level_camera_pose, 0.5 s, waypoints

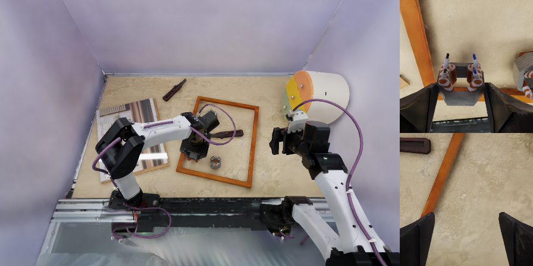R 326 695 344, -12 66 74, 99 0 16, 78. L -22 791 334, 1 98 18, 97 3 -23, 55. Camera 856, 0 88 48, 100 0 0
R582674336488566574599500516078 L494698334501598518597503477055

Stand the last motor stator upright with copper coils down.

L498690335512579561598501479014
